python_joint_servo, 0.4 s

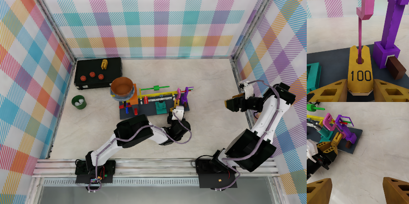R joints -41 77 74 -82 -50 -64, 256 -355 241, 54 54 -64, 51 -82 -26, 57. L joints -70 135 72 40 -62 -22, 312 -125 46, 97 -10 -20, -11 -99 0, 27. Camera -163 1 960, 50 1 -87, -1 -100 -1
right.servo_j([-0.712, 1.347, 1.290, -1.430, -0.872, -1.115])
right.gripper.move(0.057)
left.servo_j([-1.229, 2.363, 1.249, 0.692, -1.081, -0.377])
left.gripper.move(0.027)

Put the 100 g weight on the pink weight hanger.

right.gripper.move(0.058)
left.servo_j([-1.221, 2.369, 1.261, 0.698, -1.074, -0.369])
left.gripper.move(0.000)
